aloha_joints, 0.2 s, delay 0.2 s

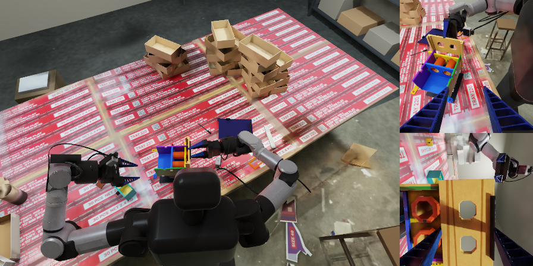R joints -62 -64 59 -90 4 -60 -102, 358 0 201, -22 98 1, 0 -1 100, 82. L joints 16 82 68 -115 151 89 128, 222 227 320, 19 -86 -48, -97 -23 3, 58. Camera -200 -37 1220, 55 -1 -83, -6 -100 -3
[0.284, 1.422, 1.182, -2.011, 2.633, 1.548, 2.230, 0.56, -1.091, -1.124, 1.025, -1.570, 0.076, -1.056, -1.780, 0.79]

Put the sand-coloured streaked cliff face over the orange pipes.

[0.284, 1.422, 1.182, -2.011, 2.633, 1.548, 2.230, 0.56, -1.078, -1.108, 1.032, -1.552, 0.082, -1.066, -1.796, 0.39]
